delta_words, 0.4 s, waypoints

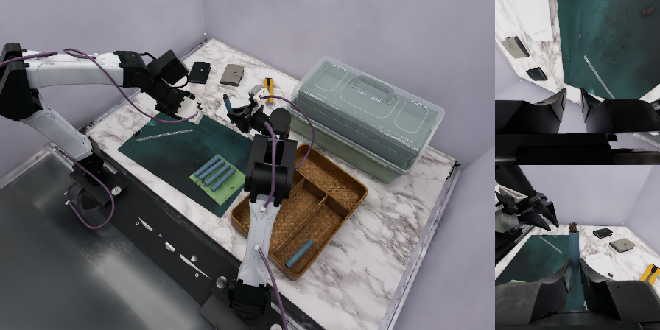R -48 692 619, -81 -11 58, 59 -2 81, 17. L -226 697 641, 32 91 27, -45 40 -80, 28. Camera 831, 0 85 52, 100 0 0

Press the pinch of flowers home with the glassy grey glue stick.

R right 0 tipaway 0 close 8 L left 21 down 46 near 4 tipnear 17 ccw 19 tipright 21 open 1
